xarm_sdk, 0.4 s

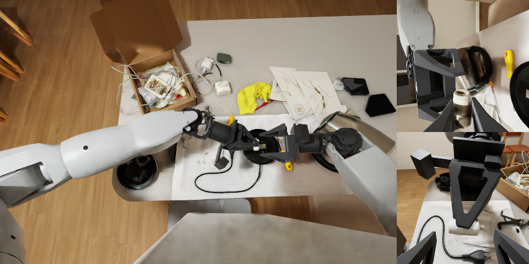R 329 -134 202, 3 97 -26, 100 -4 -1, 60. L 329 -103 199, -25 -93 -25, -1 26 -97, 17. Base. Head 0 70. Camera 161 61 781, 34 1 -94, 1 -100 -1
right.set_servo_cartesian([328.9, -133.6, 202.4, -177.3, -75.1, 85.3])
right.set_gripper_position(568)
left.set_servo_cartesian([328.9, -103.3, 199.3, -104.4, -4.2, 165.9])
left.set_gripper_position(164)
base.move(0.0, 0.0, 0.0)
head.move(0.0, 70.4)

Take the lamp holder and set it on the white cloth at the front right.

right.set_servo_cartesian([328.9, -121.9, 198.0, -174.9, -75.0, 82.5])
right.set_gripper_position(569)
left.set_gripper_position(114)
